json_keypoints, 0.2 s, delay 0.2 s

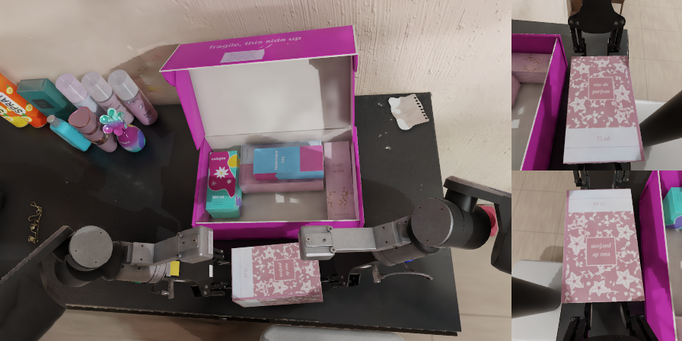R 292 0 131, -8 60 -80, 99 10 -2, 35. L 271 178 133, 7 -60 -79, -99 -13 2, 36. Camera 158 -18 838, 40 20 -89, 7 -98 -19
{"right": {"points": [300.5, -72.0, 226.9, 264.0, -2.9, 131.7, 319.1, 2.8, 130.8]}, "left": {"points": [262.6, 250.5, 227.9, 242.8, 174.3, 133.0, 298.7, 181.9, 132.0]}}

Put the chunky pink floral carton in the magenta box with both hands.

{"right": {"points": [322.7, -67.7, 300.8, 287.4, 2.3, 205.9, 342.2, 8.3, 205.9]}, "left": {"points": [288.0, 248.0, 301.8, 268.2, 171.8, 207.0, 323.2, 177.7, 207.0]}}
